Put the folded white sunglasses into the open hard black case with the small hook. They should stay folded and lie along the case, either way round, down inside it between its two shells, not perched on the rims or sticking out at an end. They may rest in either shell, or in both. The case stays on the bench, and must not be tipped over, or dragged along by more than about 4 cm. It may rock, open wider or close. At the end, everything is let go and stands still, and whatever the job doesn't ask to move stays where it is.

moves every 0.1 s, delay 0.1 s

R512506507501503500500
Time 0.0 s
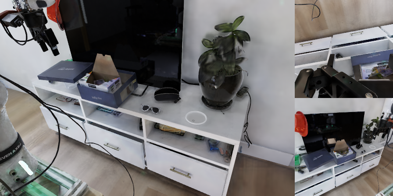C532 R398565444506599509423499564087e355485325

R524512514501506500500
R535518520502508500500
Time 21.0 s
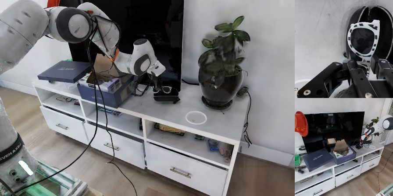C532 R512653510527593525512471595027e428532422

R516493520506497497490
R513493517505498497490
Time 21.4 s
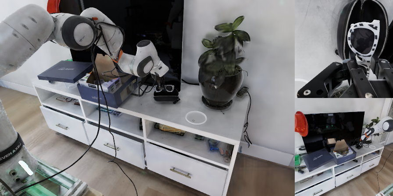C532 R516653514528591530509467594027e431537421

R508492514
R507492512
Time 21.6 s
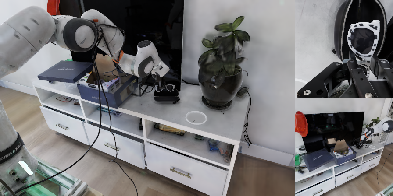C532 R518653515529591531508466594027e431539422

R506492510
R505493509
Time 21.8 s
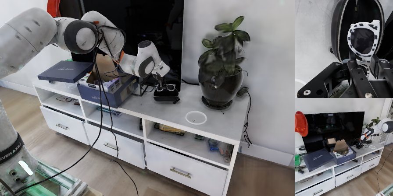C532 R519653516529590532508465593027e431540422

R503493508
R502492506
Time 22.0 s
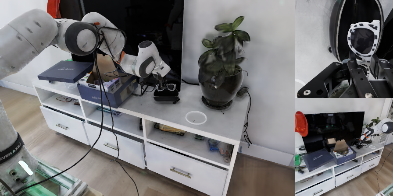C532 R520653517530590532508464593027e432541422

R501492505
R500492504
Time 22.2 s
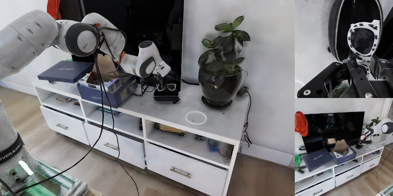C532 R520654518530590532508464593027e432542422

R499492504
R499492504
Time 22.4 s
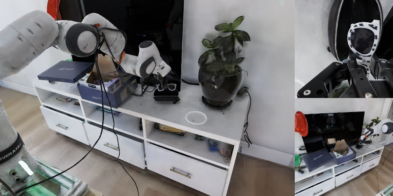C532 R520653518530590532508464593027e432542422

R498492503
R498494502
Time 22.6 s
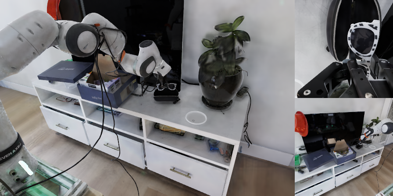C532 R520653518529590532508464593027e432542422

R498496500
R498497499
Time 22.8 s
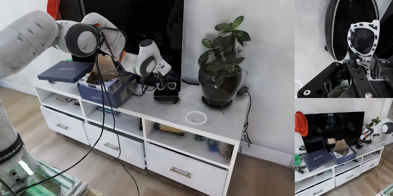C532 R520652519529590533507464593027e432542422

R498498499
R498498499
R498498498
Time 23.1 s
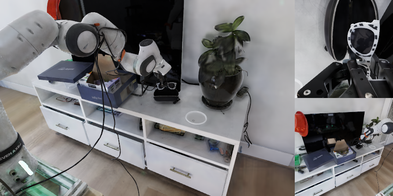C532 R520652519529590533507464593027e432542422

R499499498
R499500497
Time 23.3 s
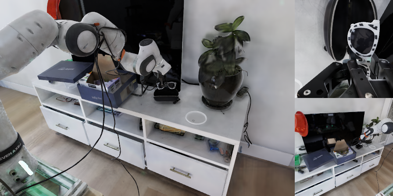C532 R520651519529590533507464593027e432542422

R499501497
R499501497
R499500497
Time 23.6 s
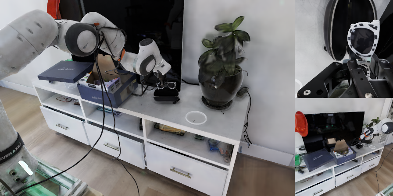C532 R520651519529590533507464593027e431542422

R500500498
hold
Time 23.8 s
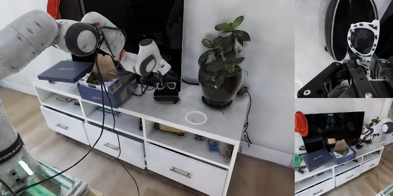C532 R520652519529590532507464593027e431542422

hold
hold
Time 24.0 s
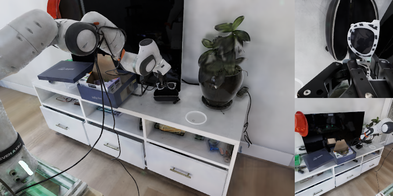C532 R520652518529590532507465593027e431541422

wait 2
R499512502499500500490
R499524504498501501490
R499533507
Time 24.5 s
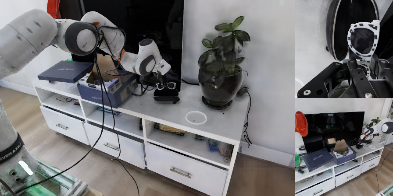C532 R519652518529590531507465593027e431542422

R502536510
R505534513
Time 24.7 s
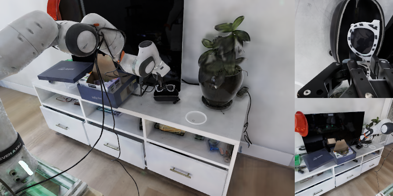C532 R518656518528591530507467594027e431544423

R508525512
R509520512
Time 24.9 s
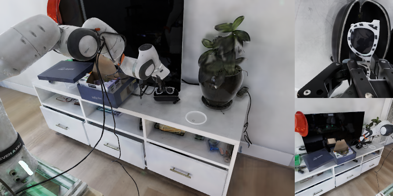C532 R517661518527592529507468594027e431548423

R509517512
R508515512
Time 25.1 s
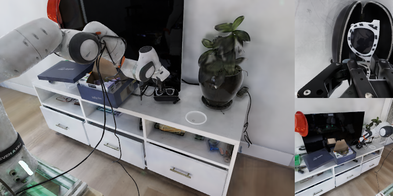C532 R518663519527592529507468594027e431551424

R508515511
R507515510
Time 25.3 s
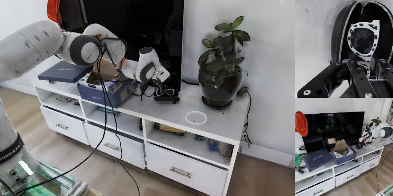C532 R518664520527592529507468594027e431553424

R507515510
R507515509
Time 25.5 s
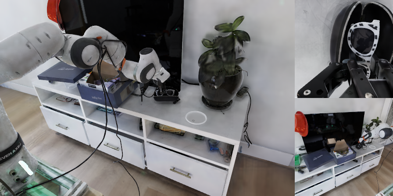C532 R518666520527592530507467594027e431555424

R507514509
R506511507
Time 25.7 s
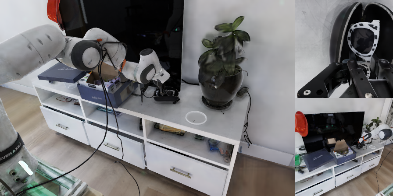C532 R518667521527592529507468594027e431557424

R506508506
R506506506
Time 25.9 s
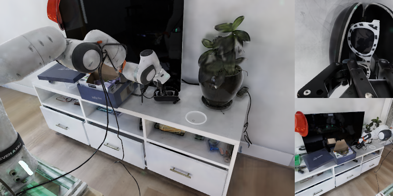C532 R518668521527591530507467594027e431559424

R506505505
R506505505
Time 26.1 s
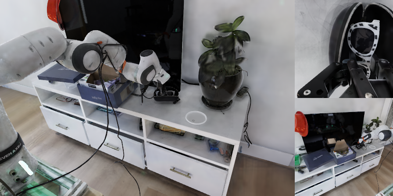C532 R518669521527592529507467594027e431560424

R506503506
R507498507
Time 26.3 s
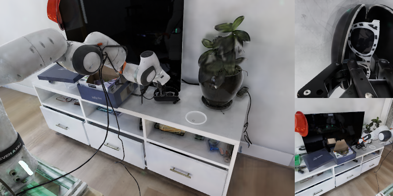C532 R518671521527592529508468594027e431561424

R506493507
R505492506
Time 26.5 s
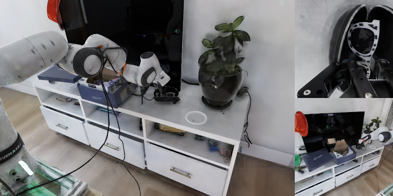C532 R519671521528592529509467594027e430563424

R503494503
R502496501
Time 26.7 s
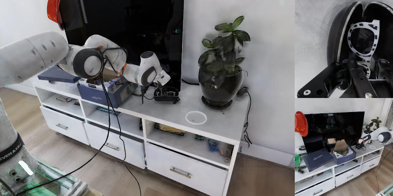C532 R519670522528591530509466594027e430564423

R500498499
hold
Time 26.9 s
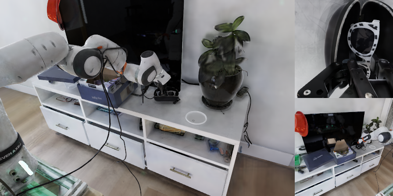C532 R520670523529591530509466594027e430564423

hold
hold
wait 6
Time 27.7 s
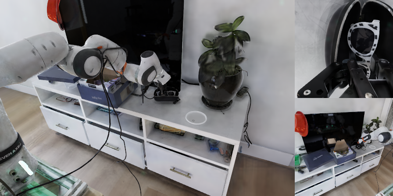C532 R520670523528591530509466594027e430564423

hold
R500498500
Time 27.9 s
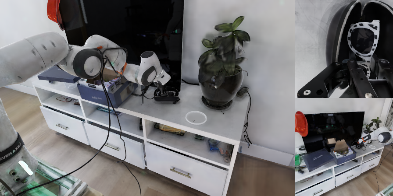C532 R520670522528591530509466594027e430564423

R501497500
R501498500
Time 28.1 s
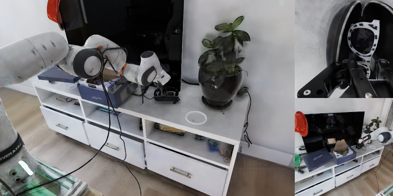C532 R519670522528591530509466594027e430564423

hold
hold
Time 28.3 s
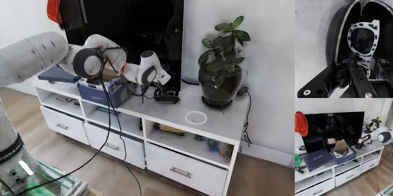C532 R520670522528591530509466594027e430564424

hold
hold
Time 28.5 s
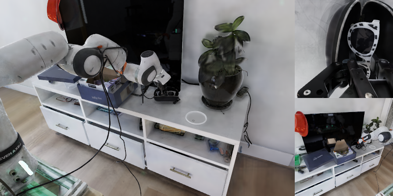C532 R520670522528591530509466594027e430564424

hold
R500500500499500500514
R500500500499500500514
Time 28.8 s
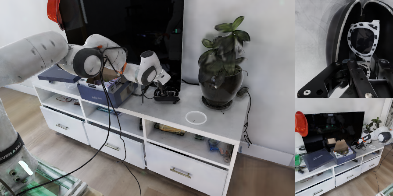C532 R520670522528591530509466594027e430564424

R500500500499500500514
R500500500499500500508
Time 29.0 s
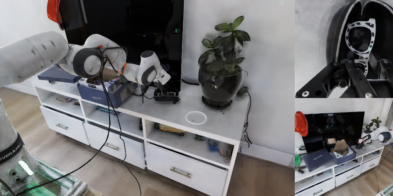C532 R520670522529591530508467594036e430564424

hold
hold
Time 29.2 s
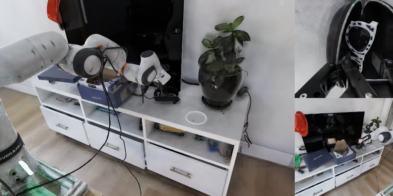C532 R520670522529591530508467594041e430563424

hold
hold
hold
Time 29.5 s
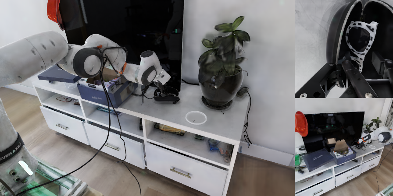C532 R520670522529591529508467594041e430563424

hold
hold
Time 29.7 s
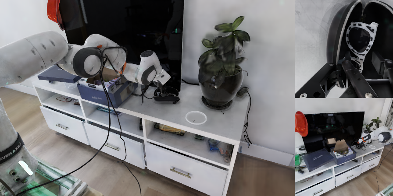C532 R519670522528591529508467594041e430563424

R501494500
R500488498
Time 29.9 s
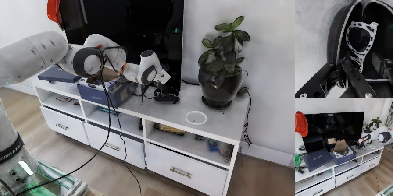C532 R519670522528591529508468594041e430563424

R500477495
R498468490
